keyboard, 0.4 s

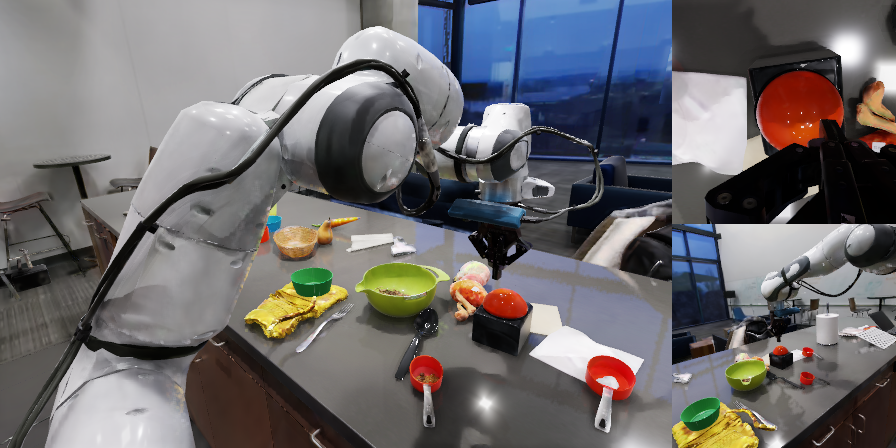R 323 377 716, 3 100 0, -66 2 75, 1. Camera 537, -2 32 95, 100 6 0

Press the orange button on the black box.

> r1
